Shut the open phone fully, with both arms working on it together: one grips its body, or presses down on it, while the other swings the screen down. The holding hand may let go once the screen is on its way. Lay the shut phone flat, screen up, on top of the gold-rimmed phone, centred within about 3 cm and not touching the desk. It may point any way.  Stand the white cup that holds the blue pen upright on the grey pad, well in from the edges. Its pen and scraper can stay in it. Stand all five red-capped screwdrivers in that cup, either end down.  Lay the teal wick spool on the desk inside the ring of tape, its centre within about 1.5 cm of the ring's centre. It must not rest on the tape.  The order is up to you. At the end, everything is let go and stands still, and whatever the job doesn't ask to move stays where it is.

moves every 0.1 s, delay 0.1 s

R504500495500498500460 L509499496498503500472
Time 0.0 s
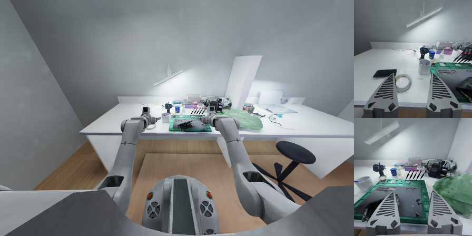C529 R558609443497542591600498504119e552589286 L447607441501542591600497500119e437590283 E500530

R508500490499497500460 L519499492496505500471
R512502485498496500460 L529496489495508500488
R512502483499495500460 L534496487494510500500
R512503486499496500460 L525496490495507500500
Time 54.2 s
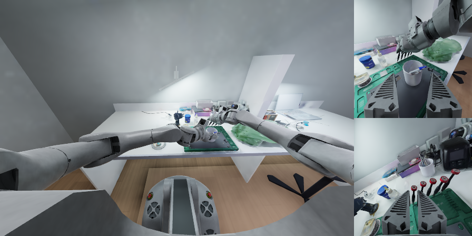C531 R576626450493557582591538482026e600573297 L559620394558549564574500433117e428560316 E500530

R497499501 L494499495
R498499500 L493498495
L493498495
L494498495
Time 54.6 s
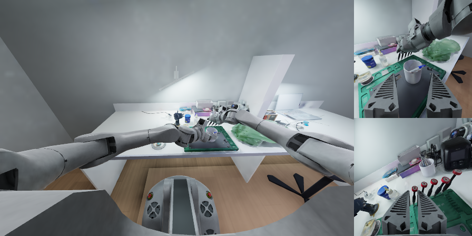C531 R576626450492556582591538482026e600573297 L557619392558549564574500433117e426559315 E500530

L494498495
L494498496
L494499496
L496500497
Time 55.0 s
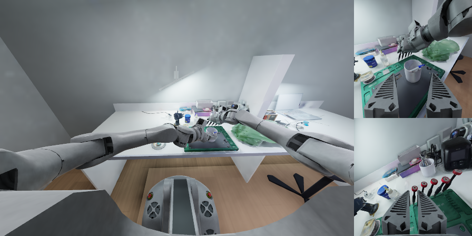C531 R576626450492556582591538483026e600573297 L556618391558549564574500433117e424559315 E500530

L497501499
L498501500
L498501500
L498501500
L498501500
L499501500
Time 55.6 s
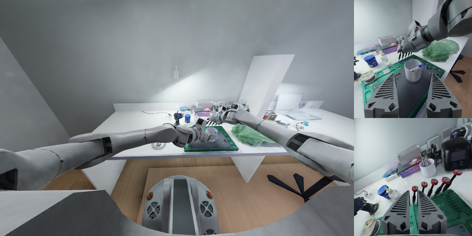C531 R575626450492556582591537483026e600573297 L555618390558550564574500433117e423559315 E500530

hold
R500500500500500500474
R500500500500500500474
R500500500500500500494
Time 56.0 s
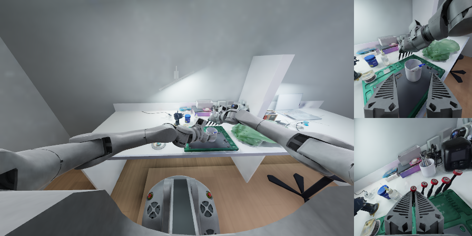C531 R575626450492556582591537483007e600573297 L555618390558550564574500433117e423559315 E500530

R500500500500500500494
R500500500500500500494
R499495500501500496494
R498490500501500493494
R499486501501501492494
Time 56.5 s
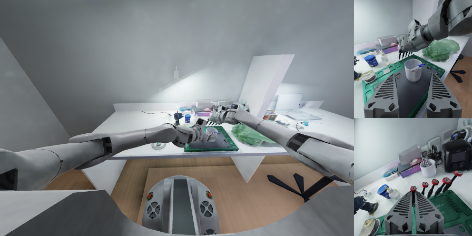C531 R575625450494556583593534484007e600573297 L555618390558550564574500433117e423559314 E500530

R500484501500501492494
R498477500500500493494
R498470500500500494494
R499468489498497495494
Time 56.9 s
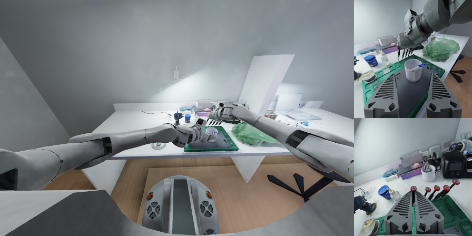C531 R574617450500556583596524483007e601570299 L555618390558550564574500433117e423559314 E500530

R497467478497494496494
R499466467496491494494
R498466460494489493494
R499465457494488492494
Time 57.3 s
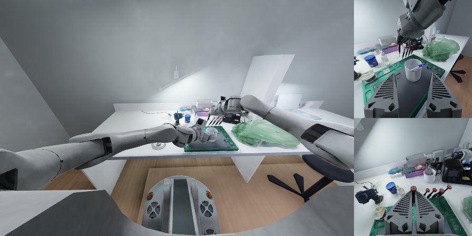C531 R571605439496561579598516493007e608564297 L555618390558550564574500433117e423559314 E500530

R498464456494488492494e520477492
R499475459495489492494e516482492
R497489463495490493494
R497494466495491495494
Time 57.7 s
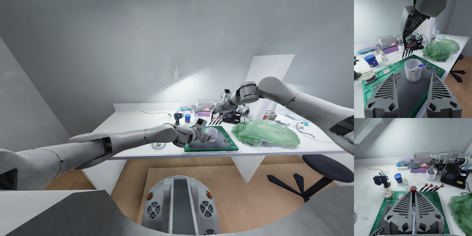C531 R570594422489568572599505510007e616555293 L555618390558550564574500433117e423559315 E500530

R499505472497493496494
R499519475498494497494
R500522480498496498494
R502524488
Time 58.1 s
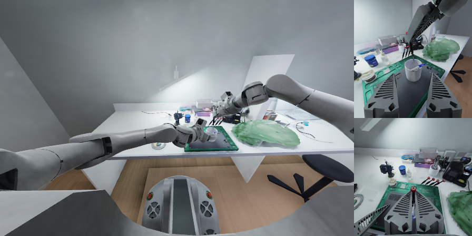C531 R568597410486572568598500520007e621553288 L555618390558550564574500433117e423559315 E500530

R503525493
R502526493
R501521494e499513491
R500518495e498513493
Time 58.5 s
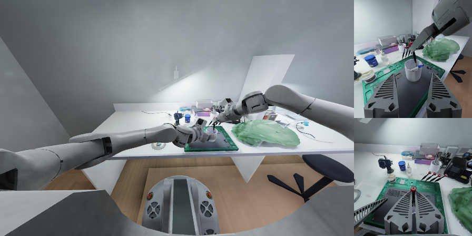C531 R570605408486572568598500520007e623555283 L555618390558550564574500433117e423559315 E500530

R498520493
R499513496
R500508499
R500507499
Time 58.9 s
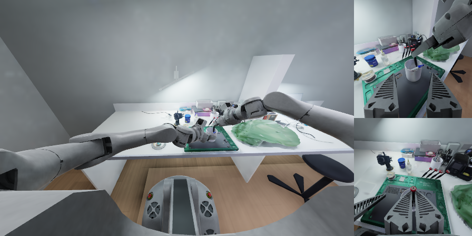C531 R569612406486572568598500521007e622558281 L555618390558550564574500433117e423559315 E500530

R500507498
R500508498e497510497
R500508498e496511497
R499511496
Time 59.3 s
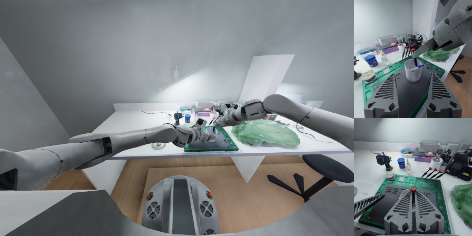C531 R570613406486572568598500520007e622560280 L555618390558550564574500433117e423559315 E500530

R500505498
hold
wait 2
R500500501500501500518
R500500500500501500518
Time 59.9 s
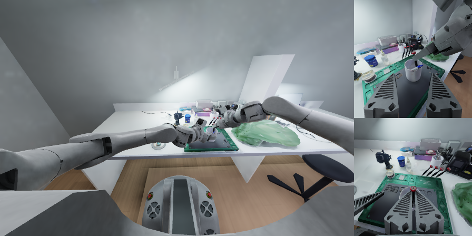C531 R570615405486572568598500520008e622561279 L555618390558550564574500433117e423559315 E500530

R500500500500500500515
hold
hold
hold
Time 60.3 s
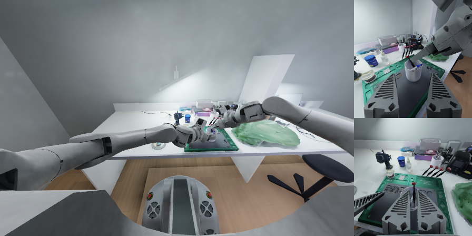C531 R569615405486572568598500520023e622561279 L555618390558550564574500433117e423559315 E500530

hold
R502493494
R503486488
R504480486
R504475487
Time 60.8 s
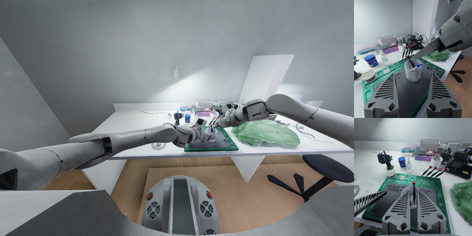C531 R570611402486572568598500521023e623559278 L555618390558550564574500433117e423559315 E500530

R506475498501503501500e499500501
R508478510502505502500e494509507
R505497518501506506500
R507498530502508507500
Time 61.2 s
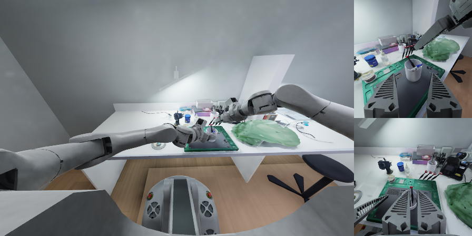C531 R573602404487570570599504514023e623559279 L555618390558550564574500433117e423559315 E500530

R505497523502506505500
R504501523503506505500
R508508531504509507500
R505511529503508508500
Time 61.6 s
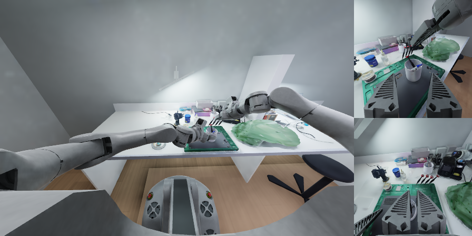C531 R576602414489567574599510505023e620563282 L555618390558550564574500433117e423559315 E500530

R504516527503508508500
R505520528503509508500e482522506
R503522526503508508500
R502523525503508508500
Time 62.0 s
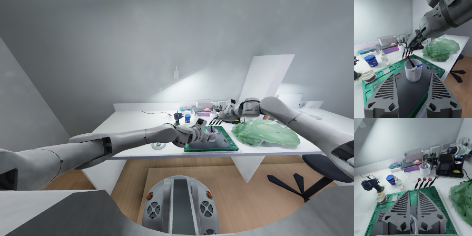C531 R580609427492562578597522492023e613571285 L555618390558550564574500433117e423559315 E500530

R504525525503508508500
R503526525503508508500
R503522525503506507500
R500518524502504505500
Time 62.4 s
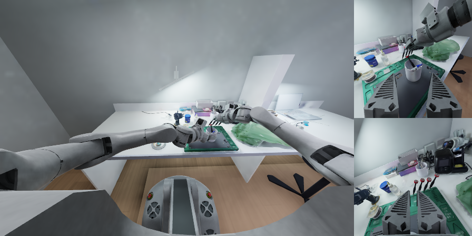C531 R582619437495558581593532483023e606576287 L555618390558550564574500433117e423559314 E500530

R501511522502503503500
R499507519502502503500
R499503512
R499502510
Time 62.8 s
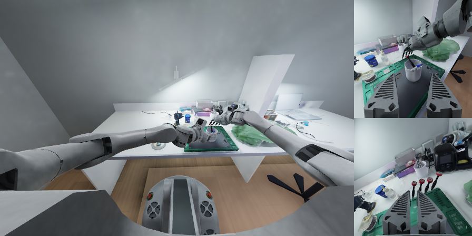C531 R583623443495557582591535481023e601578291 L555618390558550564574500433117e423559314 E500530

R499502511
R498501511
R498499510
R498500508
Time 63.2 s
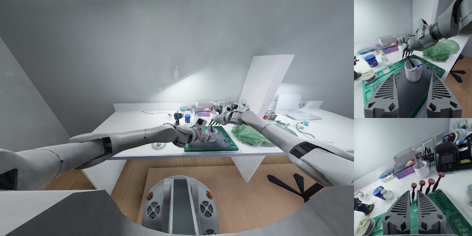C531 R584625447495557582591536480023e598578293 L555618390558550564574500433117e423559314 E500530

R498500508
R498500508
R498500508
R498499505
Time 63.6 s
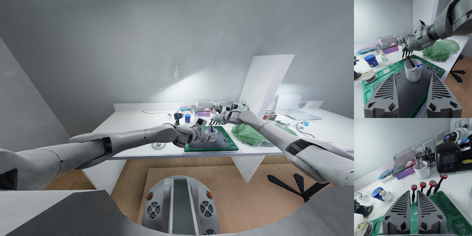C531 R584626449495557582591536480023e597577296 L555618390558550564574500433117e423559314 E500530

R498498503
R498498502
R498499501
R498499501
R498499501
R498499501
hold
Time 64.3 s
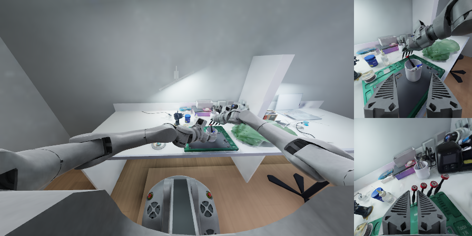C531 R583626450495556582591536481023e596577296 L555618390558550564574500433117e423559314 E500530

hold
hold
R500500500500500500477
R500500500500500500478
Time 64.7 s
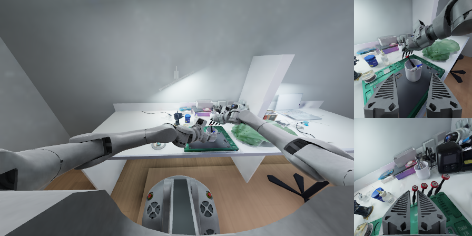C531 R583626450495556583591536481015e596577296 L555618390558550564574500433117e423559314 E500530

R500500500500500500494
R500500500500500500494
R500500500500500500494
R499495500500500497494
R498490500501500494494
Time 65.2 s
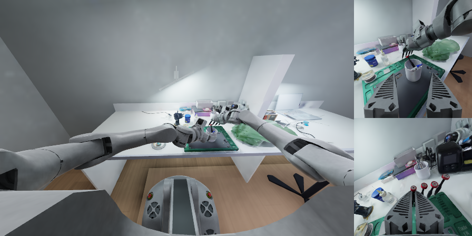C531 R583625450496556583592535481007e596577297 L555618390558550564574500433117e423559314 E500530

R498487500501500492494
R500487499500501491494
R500481499499501492494
R499476499499500494494
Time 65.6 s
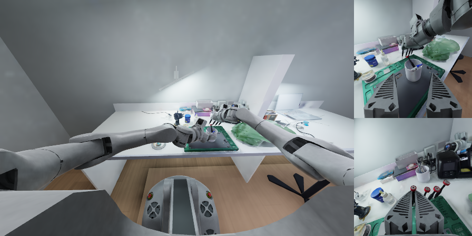C531 R582620450502556583595525481007e596576297 L555618390558550564574500433117e423559314 E500530

R496469493499497496494
R494465485498496497494
R494461477496494496494
R490460471495492495494
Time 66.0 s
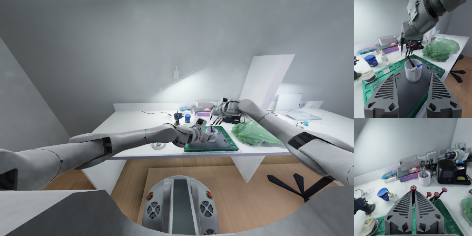C531 R579607446502557582597519485007e599572298 L555618390558550564574500433117e423559314 E500530

R491458469495491494494
R490458468496491494494
R490458467496491494494e511482503
R489461465495490494494e512478504
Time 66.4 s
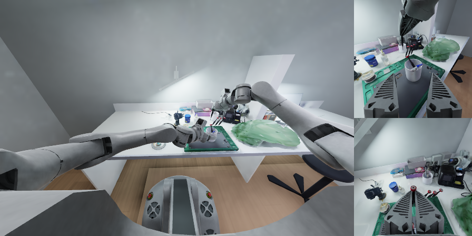C531 R574591433495563577599512496007e606565299 L555618390558550564574500433117e423559314 E500530

R487476465496490495494
R491486467497492495494
R493495473497495496494
R495509478498495496494e519488486
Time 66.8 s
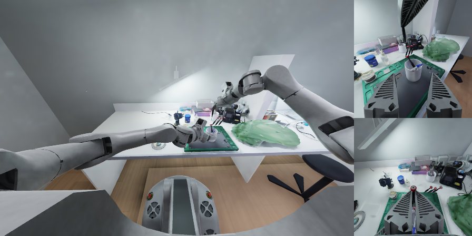C531 R568583419490568573599506509007e611558298 L555618390558550564574500433117e423559314 E500530

R493521478498493496494e521489481
R499516484498495496494
R501522487498497497494
R499532486498497498494e510503483
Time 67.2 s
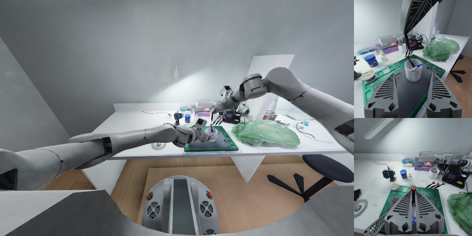C531 R564589412487570570599502517007e616556293 L555618390558550564574500433117e423559314 E500530

R499535485498497498494e510504481
R503532488
R503532490
R503528491
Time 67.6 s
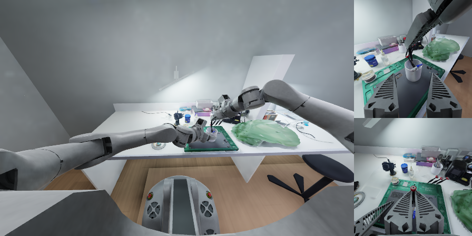C531 R564601407486572568598500520007e619558287 L555618390558550564574500433117e423559315 E500530

R502523492
R502514495
R502511496
R502511497
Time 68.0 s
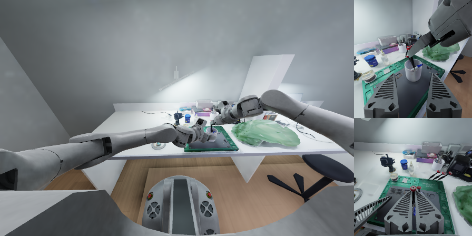C531 R564609405486572568598500520007e620560283 L555618390558550564574500433117e423559315 E500530

R502511497
R502510497
R502509497
R502509496
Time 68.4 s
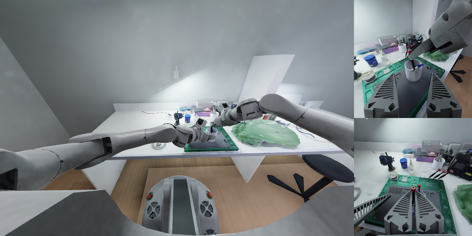C531 R564612405486572568598500520007e620562281 L555618390558550564574500433117e423559315 E500530

R502509497e498508496
R502509497e497509496
R500509495
R500505497
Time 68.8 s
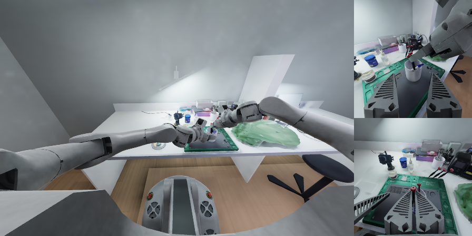C531 R565614404486572568598500520007e620563280 L555618390558550564574500433117e423559315 E500530

hold
hold
R502501499
R502501499
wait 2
R501500500500500500518
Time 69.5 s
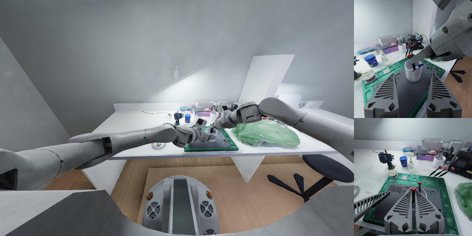C531 R564615403486572568598500520007e620564280 L555618390558550564574500433117e423559315 E500530

R501500500500500500518
R501500500500500500515
hold
hold
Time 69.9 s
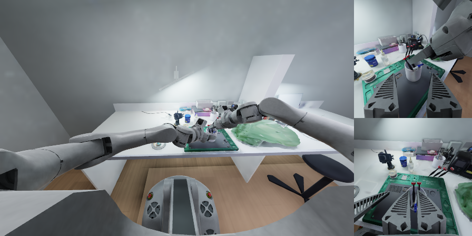C531 R565615404486572568598500520023e620563280 L555618390558550564574500433117e423559315 E500530

hold
hold
R501493494
R502486487
R503478485
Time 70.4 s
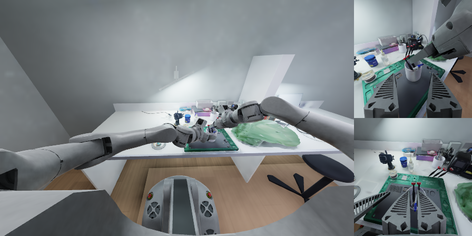C531 R565613402486572568598500520023e621562279 L555618390558550564574500433117e423559315 E500530

R504472486
R508475500501503501500
R513479513502506503500e496504505
R515487524503509505500e491512508
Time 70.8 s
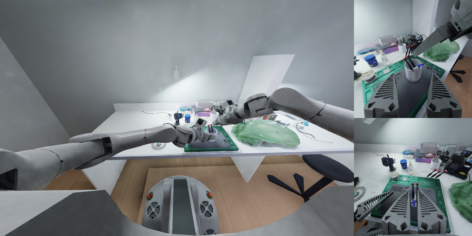C531 R568603400487571569598501517023e624558278 L555618390558550564574500433117e423559315 E500530

R513503526501510507500
R511502522501508505500
R511503524503508505500
R514507529504510506500
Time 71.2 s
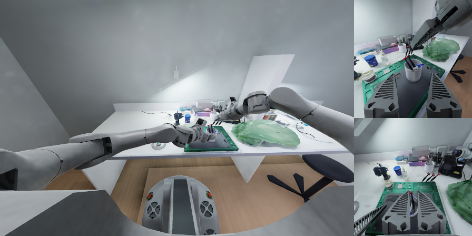C531 R574601410491568573600508505023e620562281 L555618390558550564574500433117e423559315 E500530

R512511527503510507500
R511515526503510507500
R511519526503510507500
R510521525503510508500
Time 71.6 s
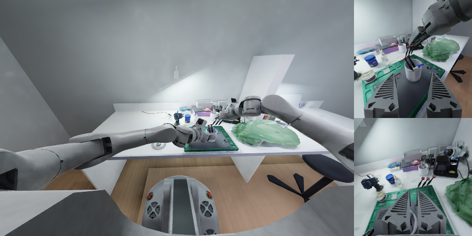C531 R581607423497563578598517489023e615569283 L555618390558550564574500433117e423559315 E500530

R510522525504510508500
R510525524504510507500
R509526524503510507500
R503516515502506505500
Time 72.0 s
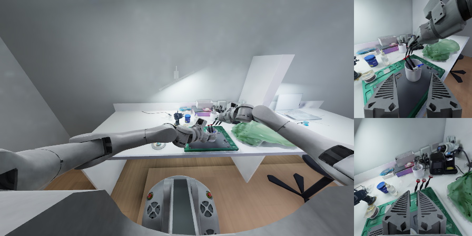C531 R586615432502559581594526478023e610575284 L555618390558550564574500433117e423559314 E500530

R502511517502504504500
R505512522502504504500
R505512522502504504500
R503508519502503503500
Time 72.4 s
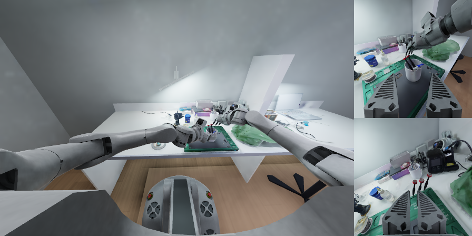C531 R589621439505558582591532472023e604578288 L555618390558550564574500433117e423559314 E500530

R500504512502502501500
R499501510
R499502511
R500501511
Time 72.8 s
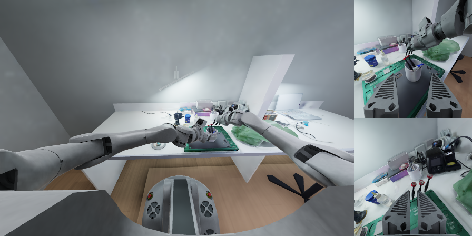C531 R590624444506556582590533471023e600579290 L555618390558550564574500433117e423559314 E500530

R499500510
R498501508
R498501508
R498501508
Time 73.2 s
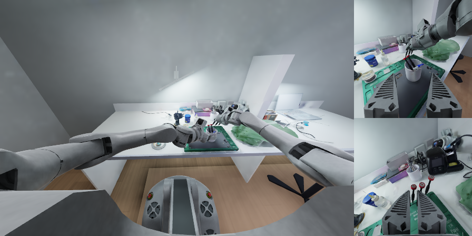C531 R591625447506556583590533471023e598578293 L555618390558550564574500433117e423559314 E500530

R498500507
R498499505
R497499503
R497499501
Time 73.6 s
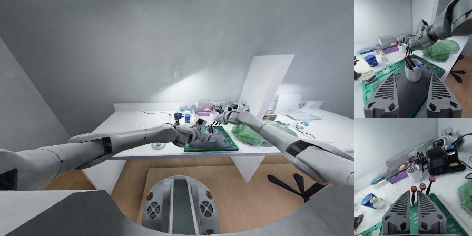C531 R592625449506556583589534471023e597578295 L555618390558550564574500433117e423559314 E500530

R497500501
R497500501
R497499500
R498499500
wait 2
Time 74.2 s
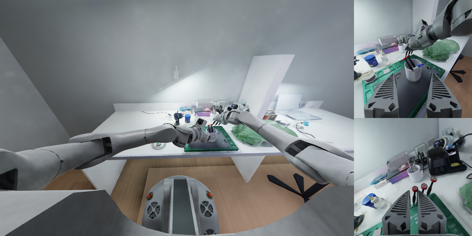C531 R591625449506556583590534471023e597578295 L555618390558550564574500433117e423559314 E500530

hold
R500500500500500501477
R500500500500500501477
R500500500500500500494
R500500500500500500494
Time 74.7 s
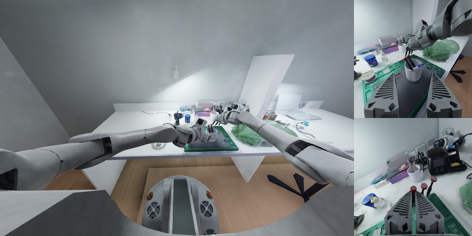C531 R591625449506556583590534471007e597578295 L555618390558550564574500433117e423559314 E500530

R500500500500500500494
R499495500499500497494
R498490500499500494494
R498486501499500492494
R498485502499500492494
